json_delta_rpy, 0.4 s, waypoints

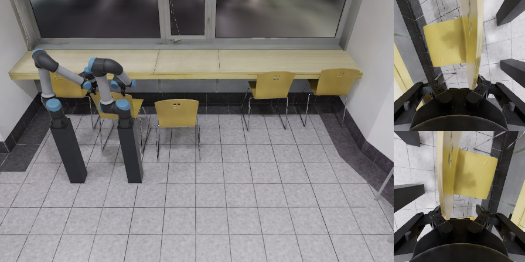R 401 -226 82, 25 -2 -97, 97 6 25, 85. L 427 51 85, 27 -3 -96, -93 23 -27, 85. Camera -2283 -935 1819, 77 0 -64, 0 -100 0

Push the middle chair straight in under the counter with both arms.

{"right": {"position": {"x": 33.0, "y": -3.7, "z": 1.1}, "rotation": {"roll": 0.1, "pitch": -0.5, "yaw": 0.5}}, "left": {"position": {"x": 31.6, "y": -4.7, "z": 1.1}, "rotation": {"roll": 0.0, "pitch": -1.1, "yaw": 0.6}}}
